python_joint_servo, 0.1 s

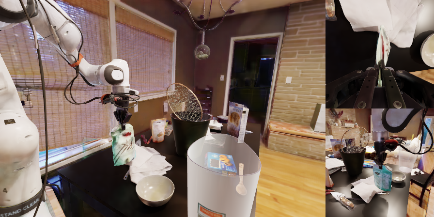R joints 2 -12 14 -139 -1 125 14, 431 118 257, -4 -6 -100, 7 -100 6, 6. Camera -6 -596 531, 71 68 -20, 70 -72 2
arm.servo_j([0.043, -0.217, 0.239, -2.430, -0.025, 2.187, 0.242])
arm.gripper.move(0.006)

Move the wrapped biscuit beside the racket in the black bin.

arm.servo_j([0.001, -0.160, 0.201, -2.378, -0.084, 2.195, 0.176])
arm.gripper.move(0.000)
